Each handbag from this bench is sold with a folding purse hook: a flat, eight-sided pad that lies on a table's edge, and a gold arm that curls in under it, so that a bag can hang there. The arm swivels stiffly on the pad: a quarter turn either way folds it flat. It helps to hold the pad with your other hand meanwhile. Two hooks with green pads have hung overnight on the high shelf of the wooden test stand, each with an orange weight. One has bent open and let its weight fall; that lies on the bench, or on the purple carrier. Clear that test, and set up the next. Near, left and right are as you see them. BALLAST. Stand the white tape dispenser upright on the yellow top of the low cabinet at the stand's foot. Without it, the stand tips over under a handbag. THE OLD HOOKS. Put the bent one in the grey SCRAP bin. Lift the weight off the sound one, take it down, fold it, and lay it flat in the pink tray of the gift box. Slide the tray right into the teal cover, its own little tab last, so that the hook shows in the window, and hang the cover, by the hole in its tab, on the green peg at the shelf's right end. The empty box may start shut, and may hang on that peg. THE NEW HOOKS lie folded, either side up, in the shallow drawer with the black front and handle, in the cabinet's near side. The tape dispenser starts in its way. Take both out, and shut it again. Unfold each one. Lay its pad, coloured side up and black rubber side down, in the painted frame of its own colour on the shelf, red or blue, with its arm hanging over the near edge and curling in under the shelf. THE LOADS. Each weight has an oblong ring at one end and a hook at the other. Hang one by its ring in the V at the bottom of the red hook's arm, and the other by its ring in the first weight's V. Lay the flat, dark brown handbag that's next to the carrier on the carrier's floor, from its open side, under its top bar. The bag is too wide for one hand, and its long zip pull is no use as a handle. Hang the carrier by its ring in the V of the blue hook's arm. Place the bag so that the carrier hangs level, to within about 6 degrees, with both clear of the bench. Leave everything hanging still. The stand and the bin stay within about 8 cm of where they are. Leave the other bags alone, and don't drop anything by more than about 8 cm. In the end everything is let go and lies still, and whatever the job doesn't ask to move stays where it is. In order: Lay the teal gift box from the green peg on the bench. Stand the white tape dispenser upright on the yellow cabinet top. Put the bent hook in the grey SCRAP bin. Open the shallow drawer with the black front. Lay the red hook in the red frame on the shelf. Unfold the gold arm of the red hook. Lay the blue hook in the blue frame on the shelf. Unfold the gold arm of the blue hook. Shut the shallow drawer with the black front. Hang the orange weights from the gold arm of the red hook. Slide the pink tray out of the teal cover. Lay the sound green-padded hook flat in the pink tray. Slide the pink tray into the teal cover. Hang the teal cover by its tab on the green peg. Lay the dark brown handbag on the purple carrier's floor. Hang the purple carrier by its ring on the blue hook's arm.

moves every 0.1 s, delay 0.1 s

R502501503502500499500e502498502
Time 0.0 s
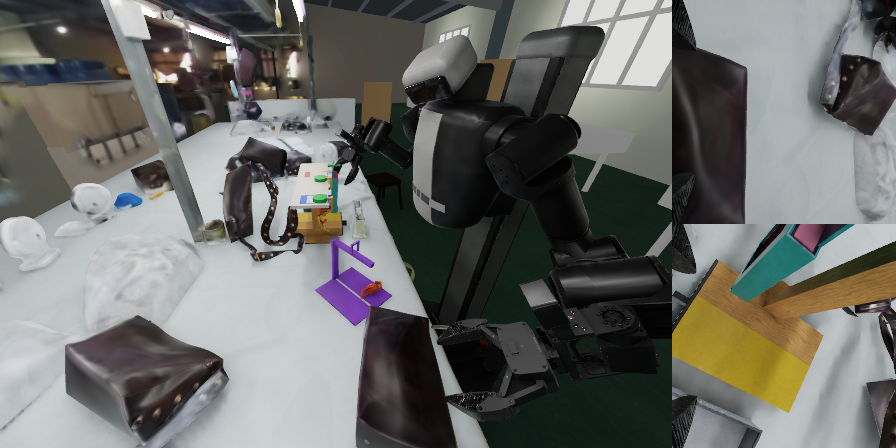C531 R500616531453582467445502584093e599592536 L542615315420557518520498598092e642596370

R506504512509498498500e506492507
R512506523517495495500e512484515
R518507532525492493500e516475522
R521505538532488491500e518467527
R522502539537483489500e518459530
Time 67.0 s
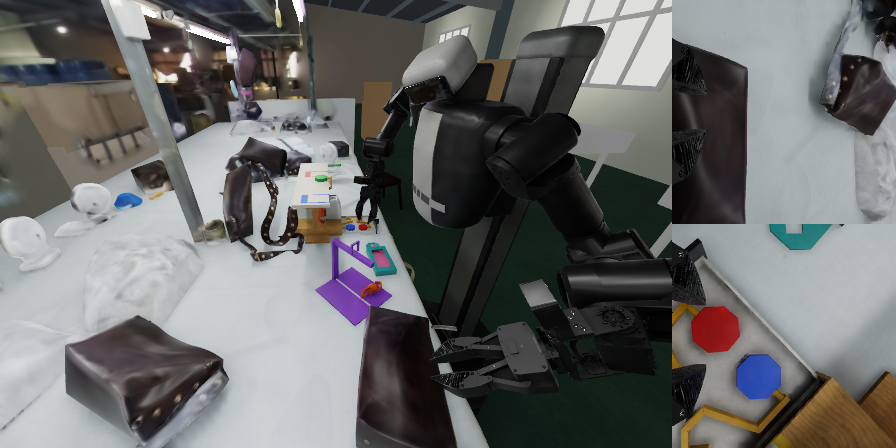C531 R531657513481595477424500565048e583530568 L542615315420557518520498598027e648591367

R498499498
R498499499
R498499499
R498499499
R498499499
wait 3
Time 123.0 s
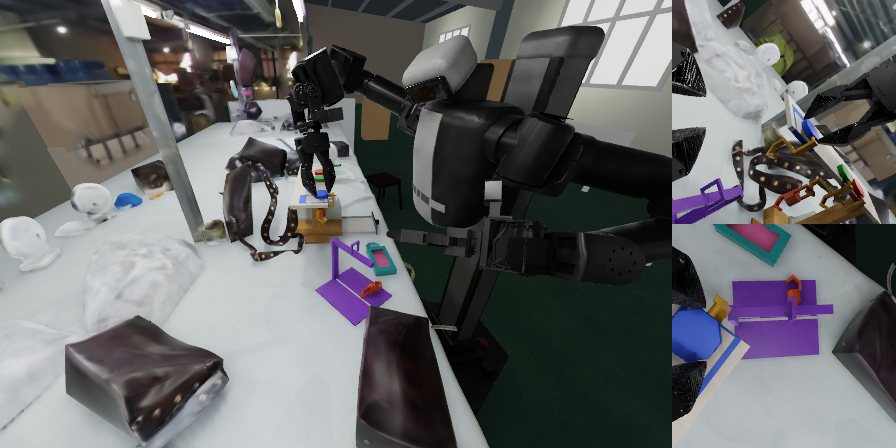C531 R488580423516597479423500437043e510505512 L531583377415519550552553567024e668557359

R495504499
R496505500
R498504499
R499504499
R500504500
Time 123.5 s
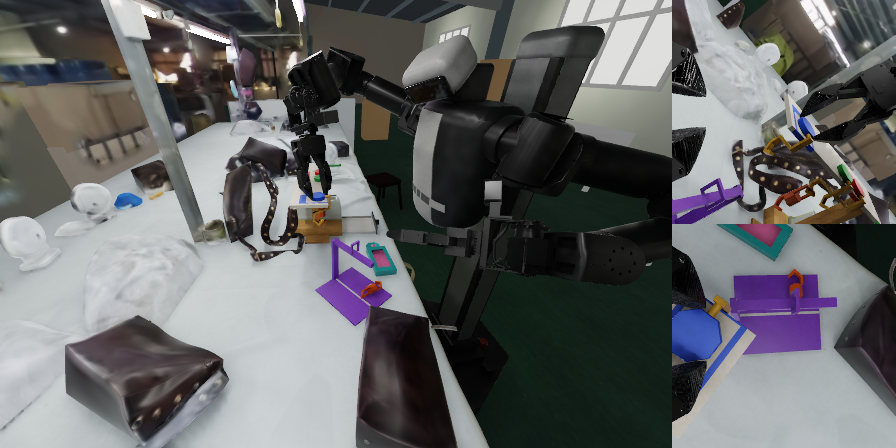C531 R486581422516596479422499437043e510507512 L531583377415519550552553567024e668557359

R501504500
R501503500
R501503500500500499514
R501503501500500499510
R501503501500500500508
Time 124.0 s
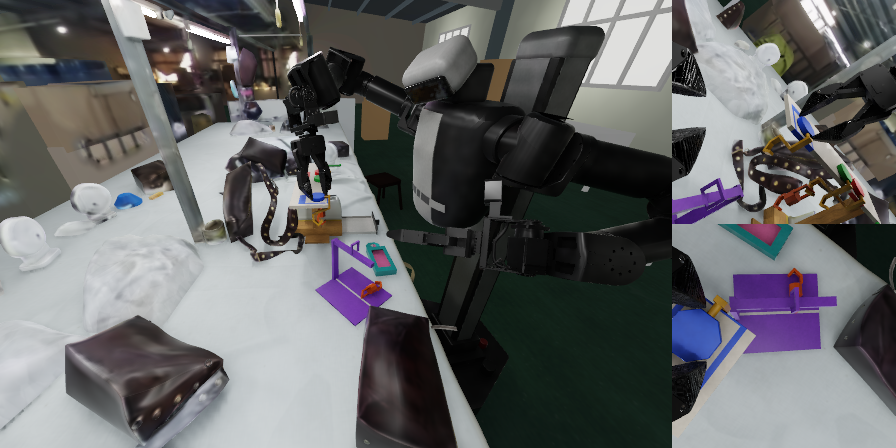C531 R487582422517596479422500437050e510507512 L531583377415519550552553567024e668557359

hold
hold
hold
hold
R499493500
R499487500
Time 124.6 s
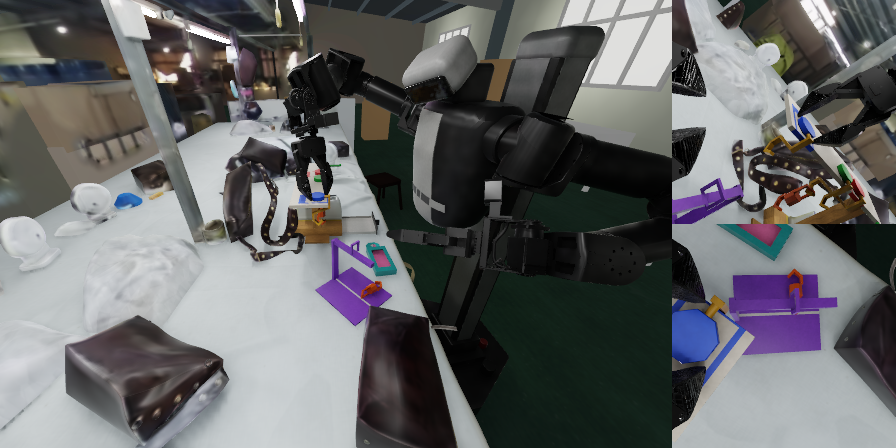C531 R487581423516596479423500437052e510506512 L531583377415519550552553567024e668557359

R499488499
R505490499
R511491501
R513490501
R512490501
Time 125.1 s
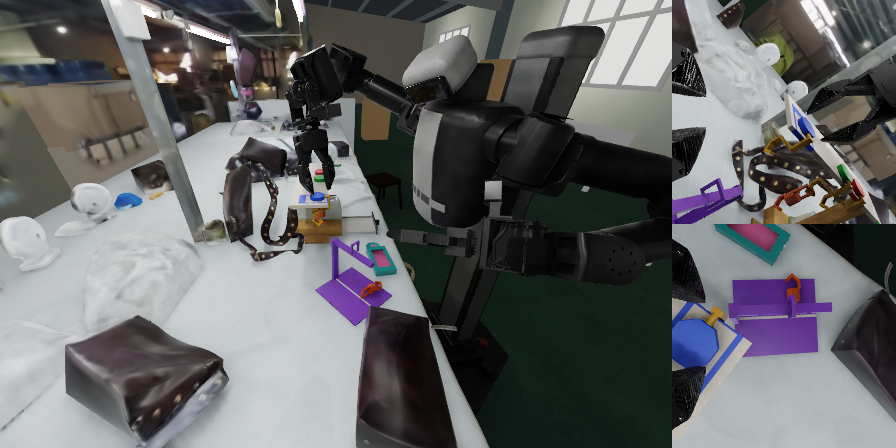C531 R490576423516596479422500437052e511504513 L531583377415519550552553567024e668557359

R512490501
R512489501
R511491501
R506495500
R502498499
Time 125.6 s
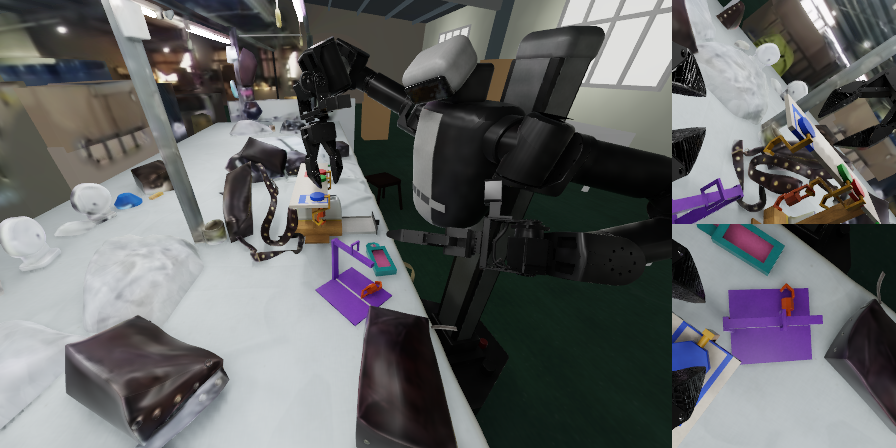C531 R494573424516596479423499437052e513502515 L531583377415519550552553567024e668557359

hold
hold
R502500499499498500500e500504504
R506504500495492502500e499514515
R512508502489486505500e501528531
R518510505485482508500e506540544
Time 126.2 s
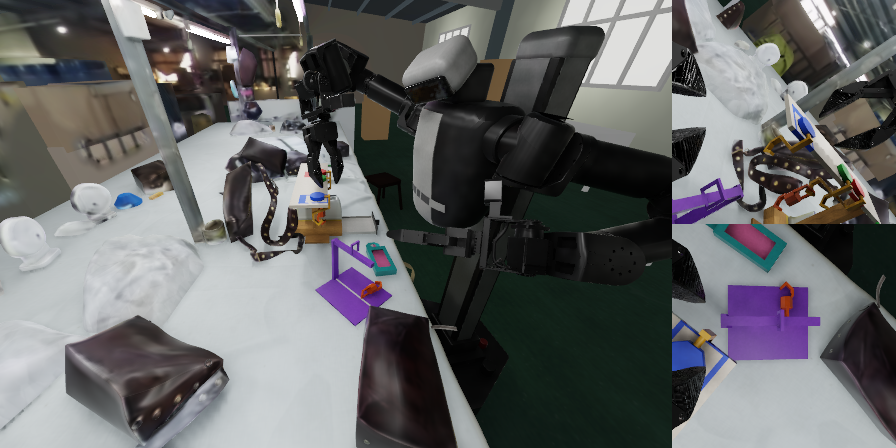C531 R496573424514595473430491429052e514508522 L531583377415519550552553567024e668557359

R523509510484479512500e513548550
R527508515484478516500e523550554
R531508521486479518500e534546554
R533509526490481520500e543537550
R534511528494484521500e547527543
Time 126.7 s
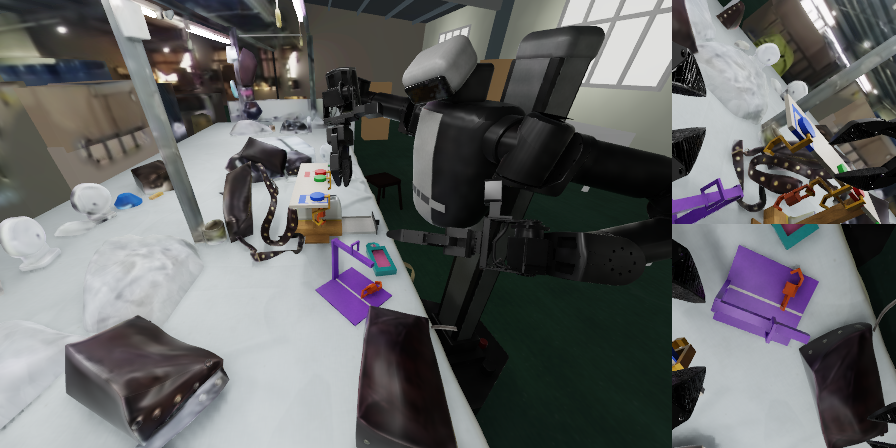C531 R509577434498588452472453416052e526528547 L531583377415519550552553567024e668557359

R533512527498486519500e545518535
R528511522501489514500e537510524
R518508513502493508500e522504513
R508504505501497503500e509501505
R503502501
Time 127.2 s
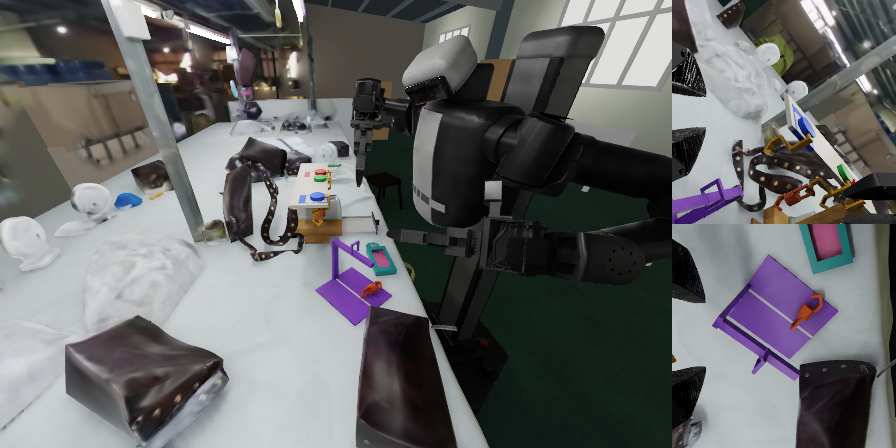C531 R517581442489586451492450414052e540534558 L531583377415519550552553567024e668557359

hold
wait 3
R502502500499500499500e503500501
R504506500498502496500e506501503
R507513500496504491500e510502505
R510519500493506486500e515502507
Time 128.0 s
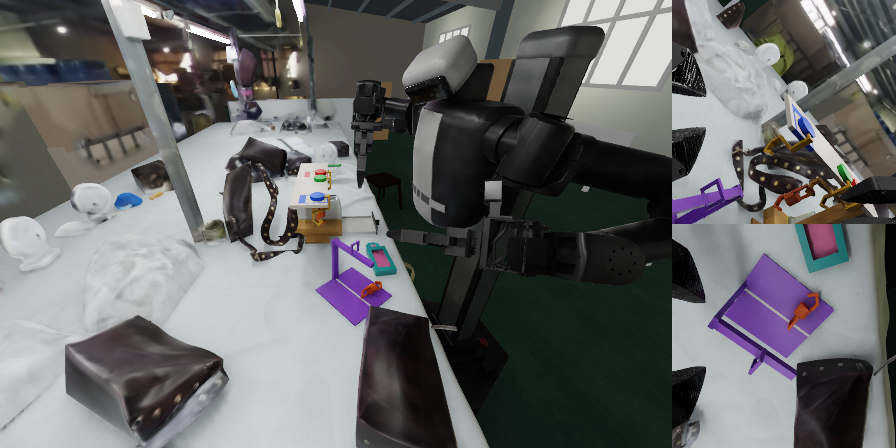C531 R519583441492585448488448416052e543534560 L531583377415519550552553567024e668557359

R512523501491510482500e520503509
R511524502489514478500e524503510
R511526503487517476500e528503510
R507527505485521474500e533503511
R504527508484526473500e537502510
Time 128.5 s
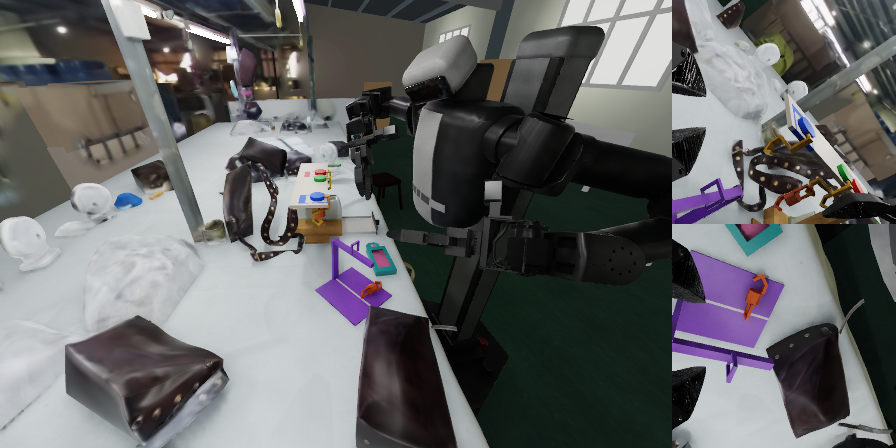C531 R524595442506569428442444441052e558535565 L531583377415519550552553567024e668557359

R497528513484532473500e541502509
R492529519484536474500e545501507
R487532529484540475500e547499504
R485538540486544476500e549497501
R488546553489547476500e550496498
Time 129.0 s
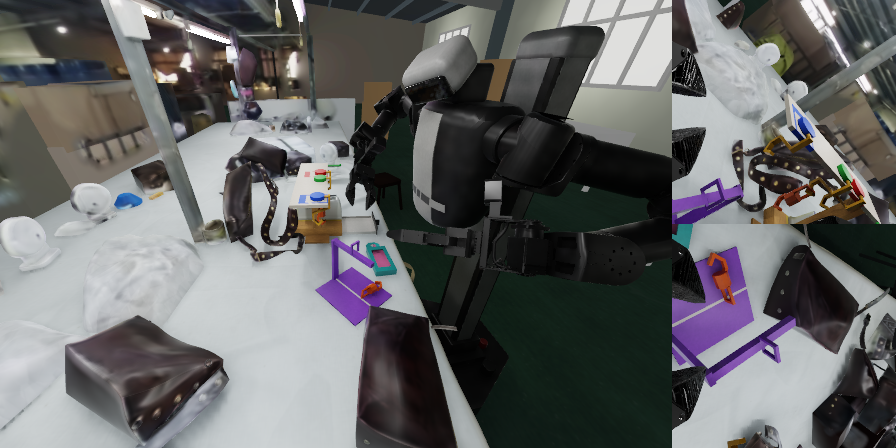C531 R516609455474549417405470512052e580535567 L531583377415519550552553567024e668557359

R496551563492548477500e550494495
R507556571495548478500e549493492
R521558576498547478500e546492489
R536558577501545479500e543490486
R548554573503542480500e540490485
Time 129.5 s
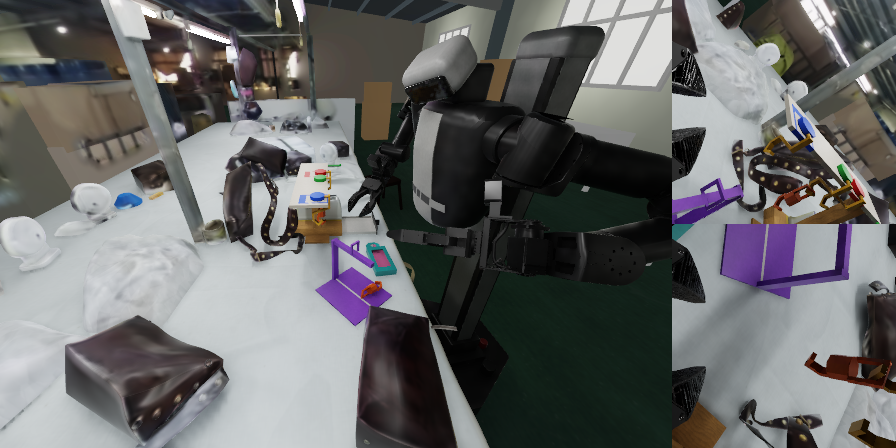C531 R522636492436562455443501582052e602531563 L531583377415519550552553567024e668557359

R559548565504538481500e536490484
R563540556505534483500e531491484
R563533545505528484500e526492485
R556524533504522487500e520493488
R544516523503516490500e514495491
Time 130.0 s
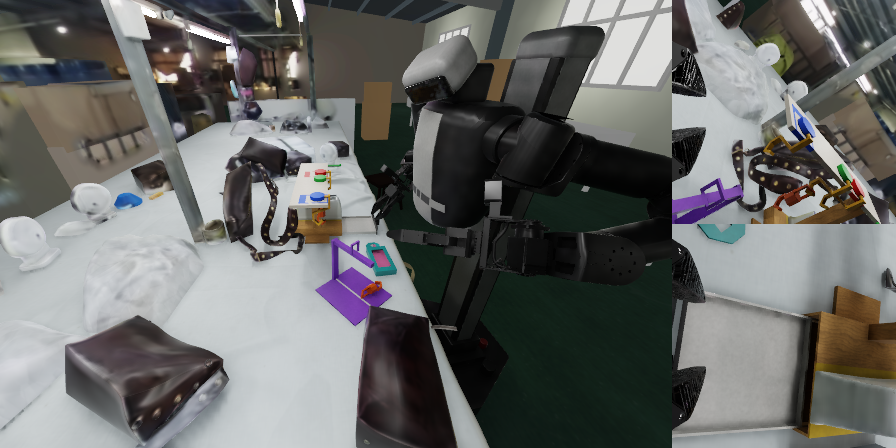C531 R547652516440580492489501599052e615528558 L531583377415519550552553567024e668557359

R528510512501509494500e508497494
R512504505501504497500e503499498
R503502502
hold
hold
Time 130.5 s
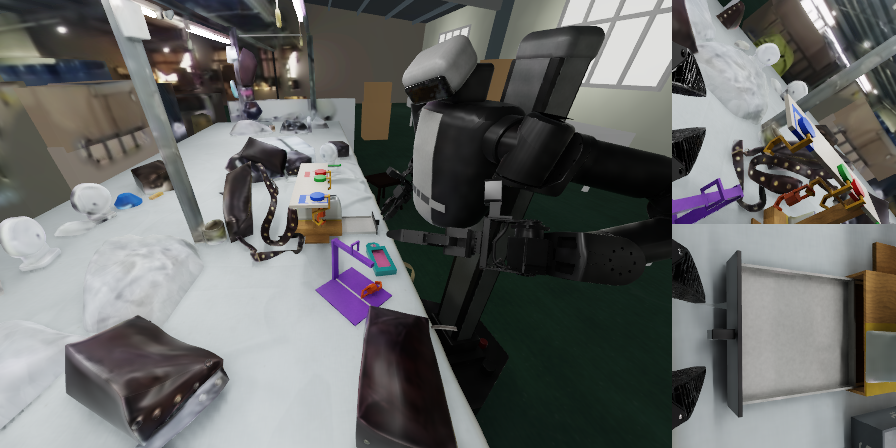C531 R554654520444583499497499600052e618527556 L531583377415519550552553567024e668557359

hold
R497505499499500500478
R494510499499500500478
R492513500500499500483
R491513500500499500493
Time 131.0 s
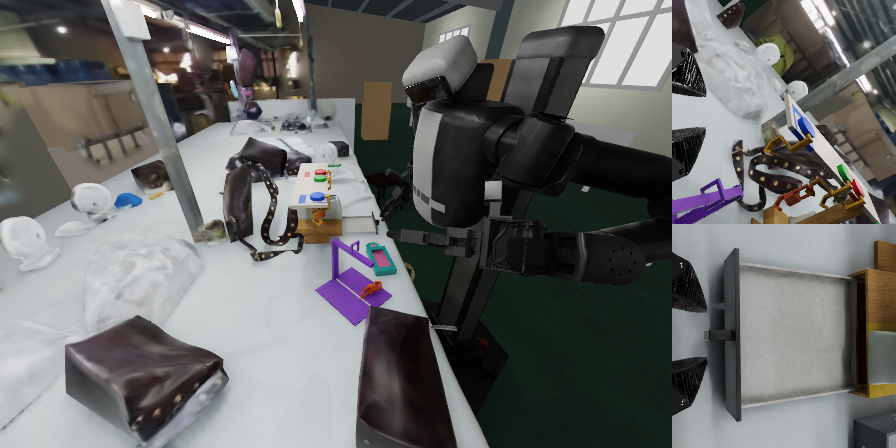C531 R552657519444583498497500600032e617530557 L531583377415519550552553567024e668557359

R490513500
R493510500
R493506500
R493505500
R489503500
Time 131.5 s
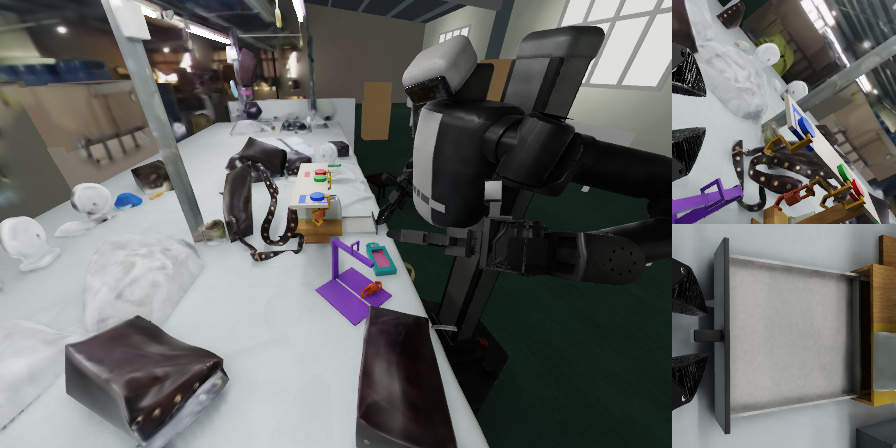C531 R548662519445583498497500600030e615536558 L531583377415519550552553567024e668557359

R486501500
R483500501
R481499500
R480498500
R480497500
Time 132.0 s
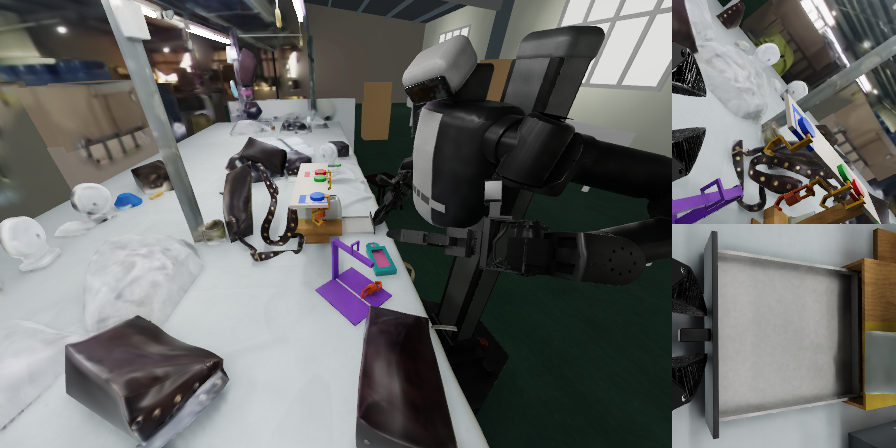C531 R542662519445584498497500600030e612538560 L531583377415519550552553567024e668557359

R483497500
R483497500
R482498500
R480498499
R479498499
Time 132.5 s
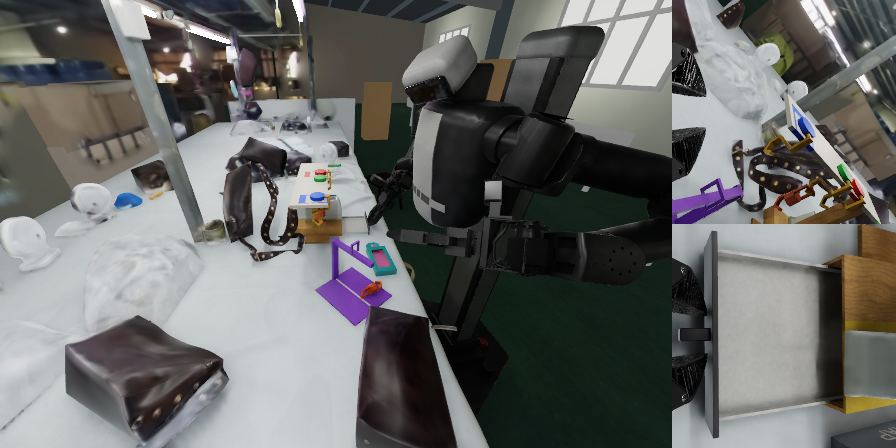C531 R535662519445584498497500600030e608541561 L531583377415519550552553567024e668557359

R480498499
R480497500
R483498500
R483498501
R482498501
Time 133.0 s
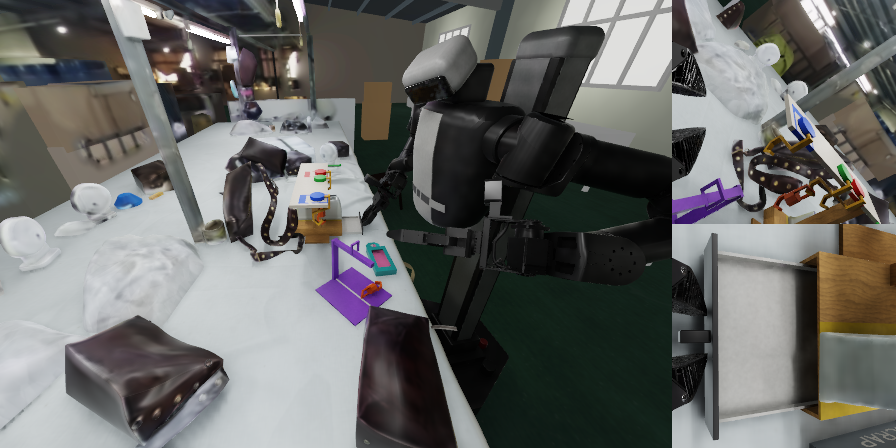C531 R528662518445584498497501600030e604544563 L531583377415519550552553567024e668557359

R480498501
R480498501
R480498501
R480498501
R483498501
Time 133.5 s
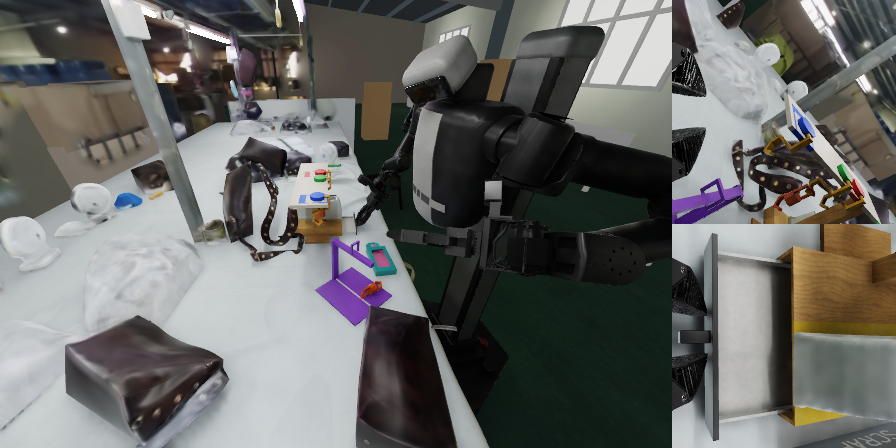C531 R521662518445584498497501600030e600546564 L531583377415519550552553567024e668557359

R483498501
R482498501
R481498501
R480498501
R480498501
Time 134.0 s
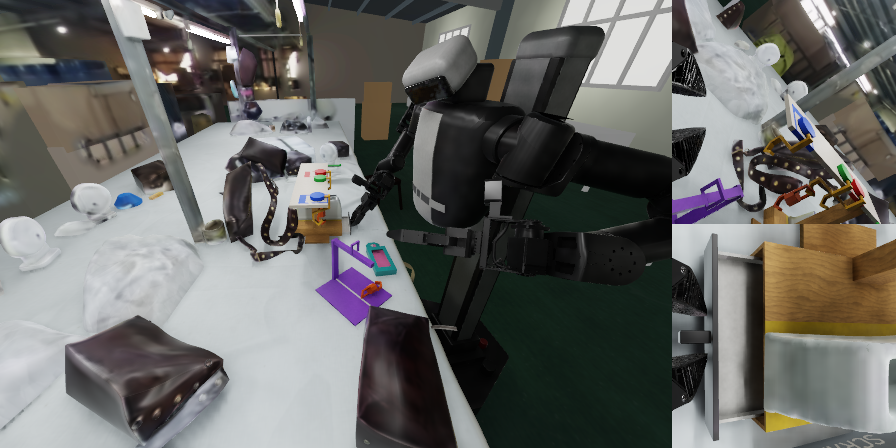C531 R514662518445584498497501600030e595549565 L531583377415519550552553567024e668557359

R481498501
R485498501
R488498501
R489499501
R490499501
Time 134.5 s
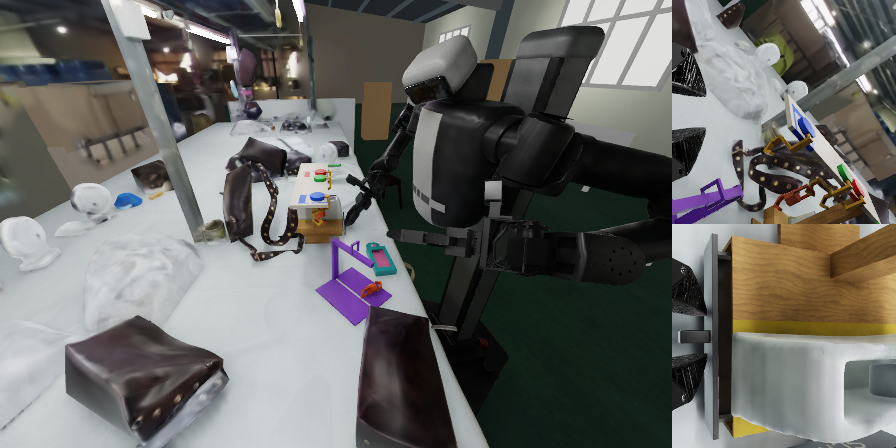C531 R508662517445583498497501600030e591550565 L531583377415519550552553567024e668557359

R491499501
R493499501
R495499501
R497499501501500501514
R497499501501500501514
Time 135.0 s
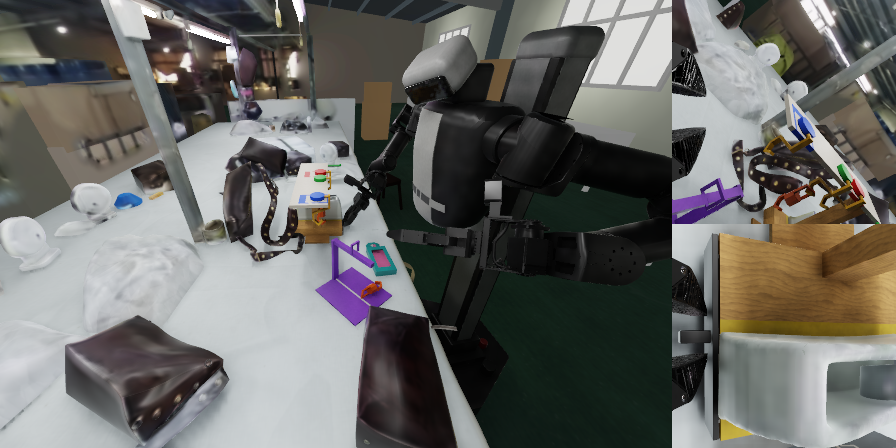C531 R507662518445583498497500600036e589551565 L531583377415519550552553567024e668557359

R497499501500500501511
R498499501
R499499501
R499499501
hold
R504495500
R508492499
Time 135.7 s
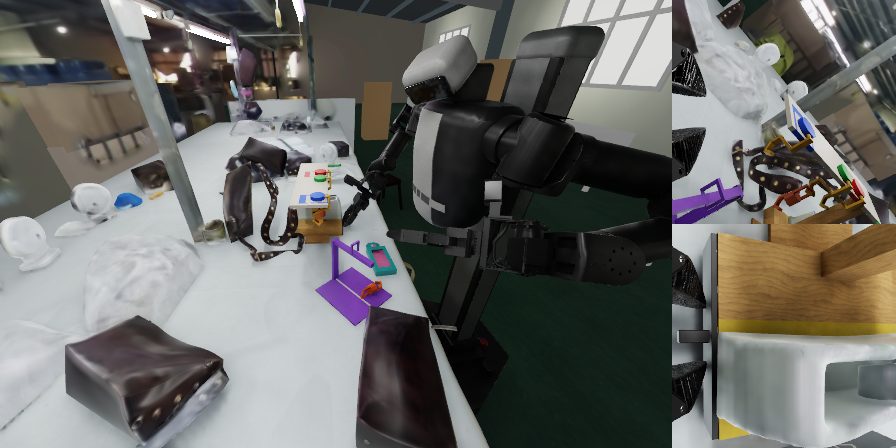C531 R507661518444583498497500600043e590550565 L531583377415519550552553567024e668557359

R513491497
R516493496
R513496497
R512496497
R514494497
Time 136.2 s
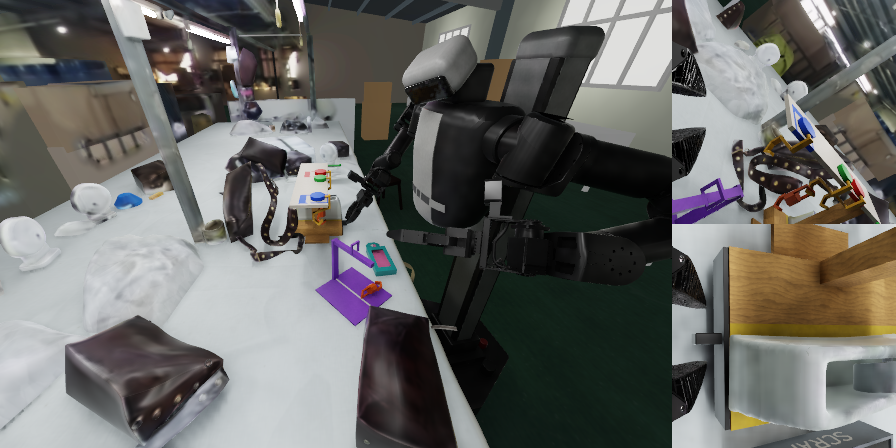C531 R511657517443582498497500600043e595547565 L531583377415519550552553567024e668557359

R516492496
R516492496
R512495497
R508500498
R505502499
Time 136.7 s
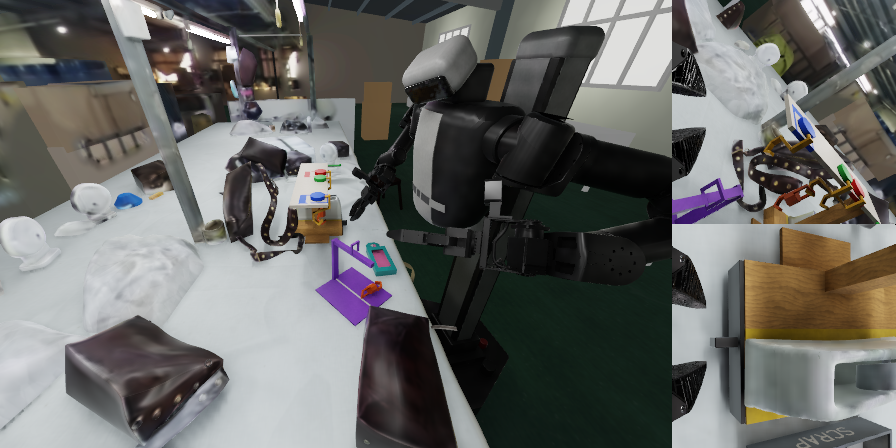C531 R515653517443582499497500600043e600544564 L531583377415519550552553567024e668557359

R504502498
R504502498
R504502498
R504502498
R504502498
R503501499
hold
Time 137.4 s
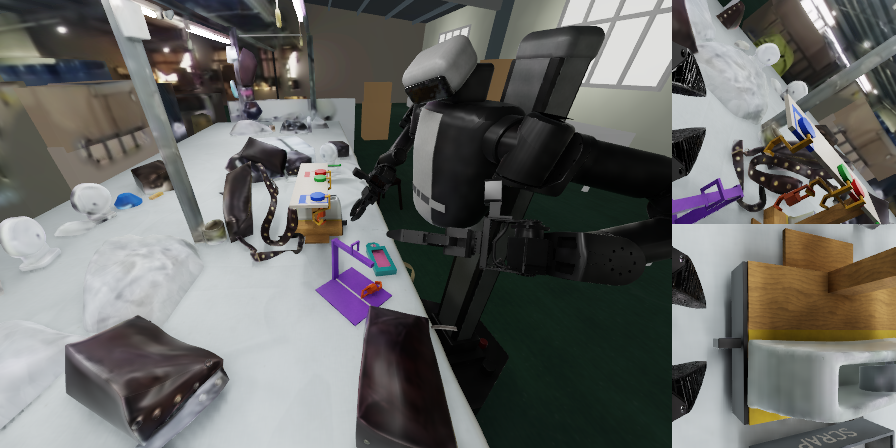C531 R516654516444583498497500600043e600544564 L531583377415519550552553567024e668557359

hold
hold
hold
R490495490497499504500e500504499
R468480464489494515500e500512498
R449457434481487526500e499520497
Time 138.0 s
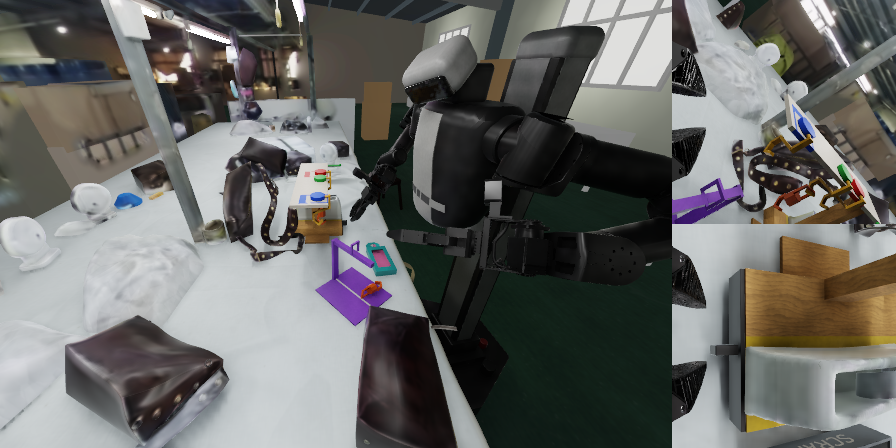C531 R510650509437577490492507599043e600546564 L531583377415519550552553567024e668557359

R451438417478481531500e498525495
R467433420480480530500e497524495
R485451445487486521500e497518496
R496481477495494508500e498509498
R499497496
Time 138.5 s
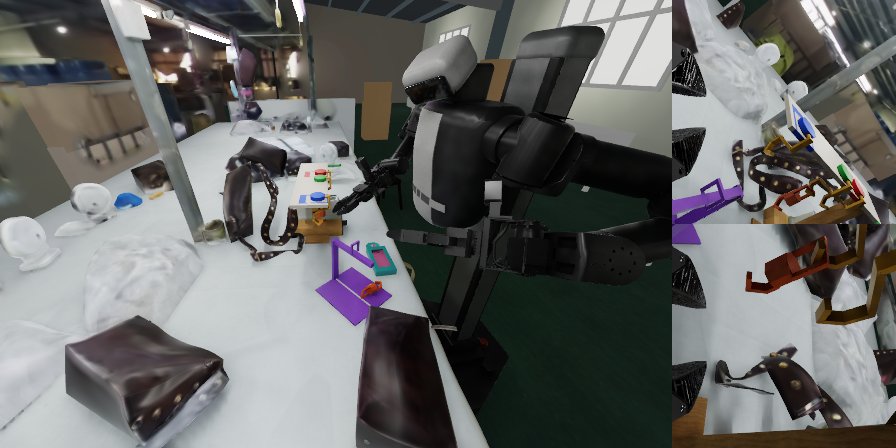C531 R497625478421540454460525588043e599554562 L531583377415519550552553567024e668557359

hold
hold
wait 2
R492493493501495506500e490503502
R481477477503480520500e468505507
R480466464507468529500e449504511
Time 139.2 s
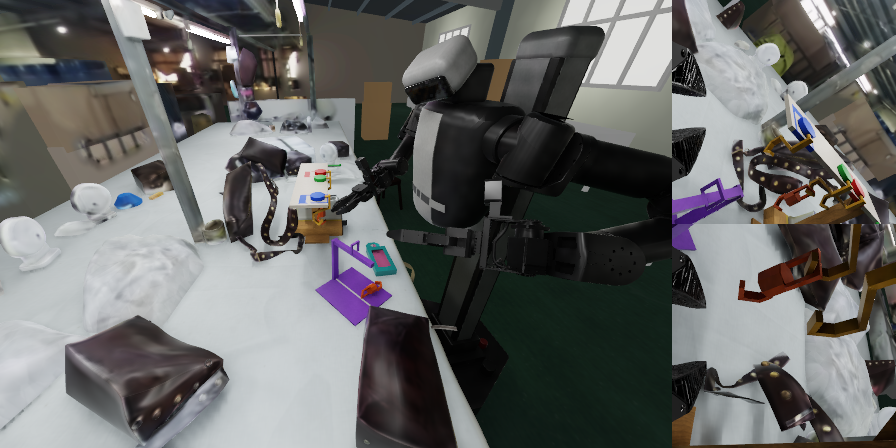C531 R494620473423530444447519583043e595555563 L531583377415519550552553567024e668557359

R488476473508472524500e455500508
R495490488504487511500e478499503
R499500498502497503500
hold
hold
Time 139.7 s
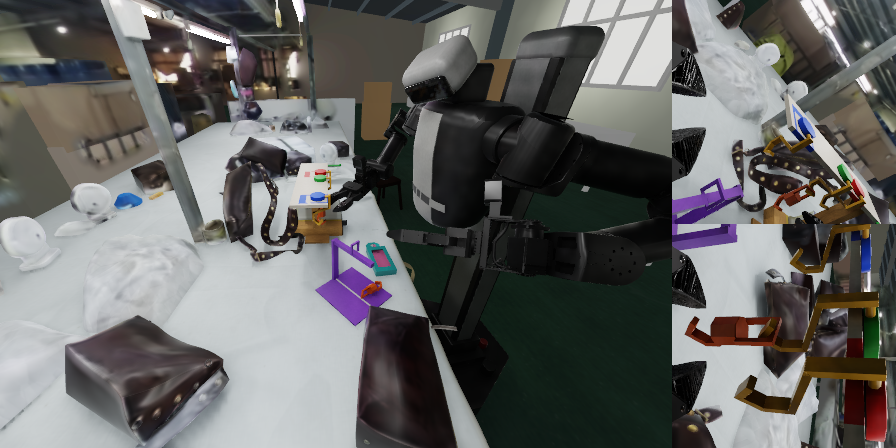C531 R491614467433519428427500568043e583556565 L531583377415519550552553567024e668557359

hold
hold
R496499495
R493497490
R492496488
R493495488
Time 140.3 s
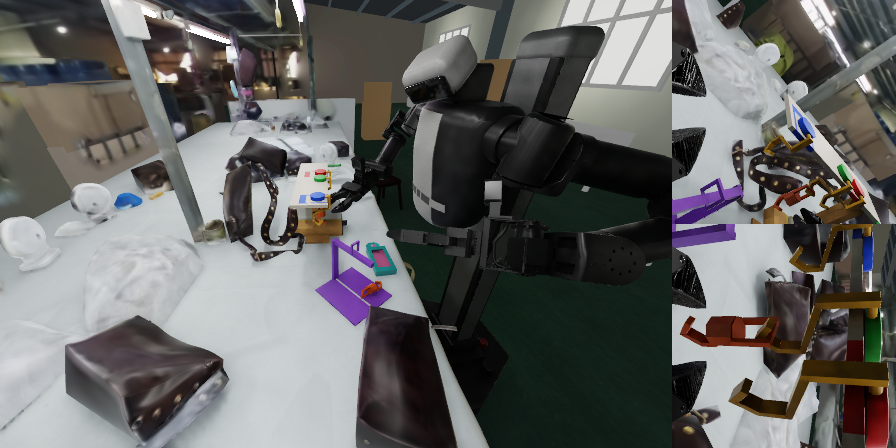C531 R489614464433519428427499568043e582557565 L531583377415519550552553567024e668557359

R496497492
R495498493
R494501493
R493500493
R495501495
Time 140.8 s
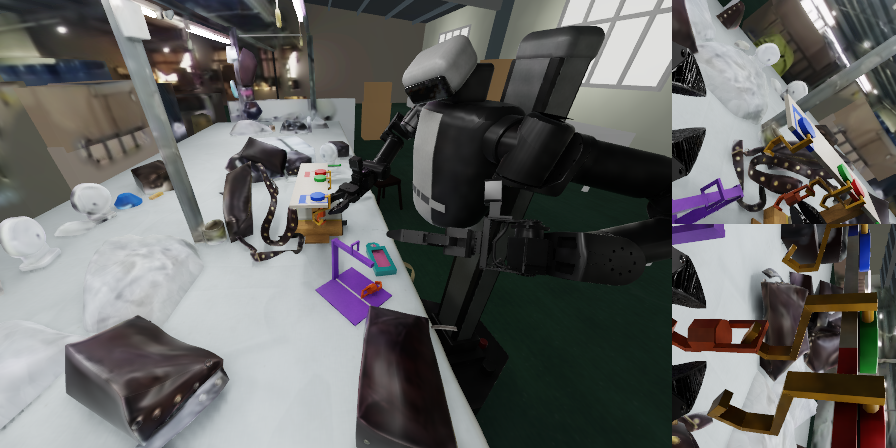C531 R487613460433519428427499568043e580560564 L531583377415519550552553567024e668557359

R496501495
R496502495
R495501495
R497500497
R497500497
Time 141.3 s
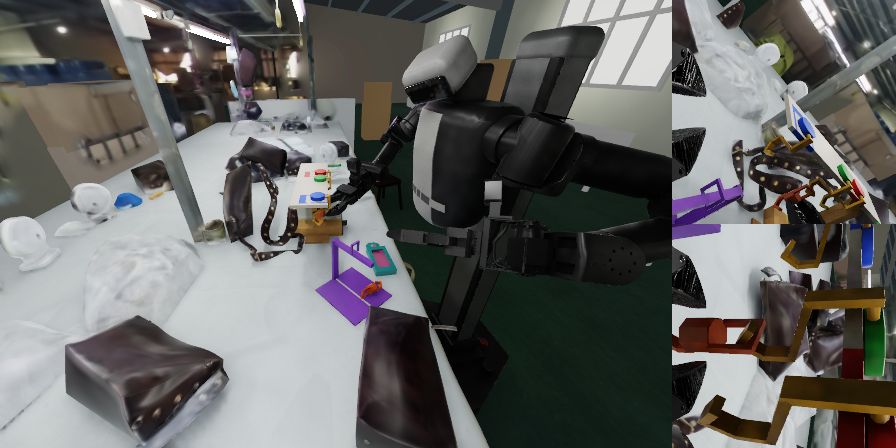C531 R485614458433519428427499568043e579563562 L531583377415519550552553567024e668557359

R497501497
R498501497
R499501498
R499501498
R499500499500500499460
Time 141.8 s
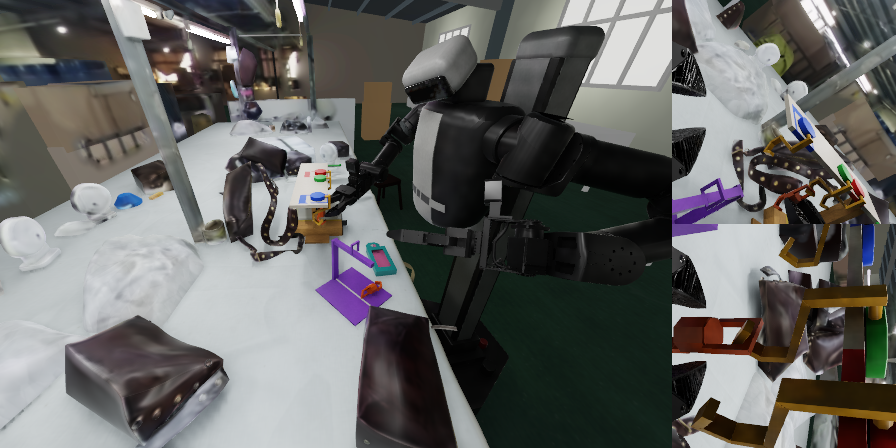C531 R484614457433519428427499568043e579565562 L531583377415519550552553567024e668557359

R500500499500500500460
R500499499500499500466
R500499500499500500473
R500500500499500500472
R500499500500500500472
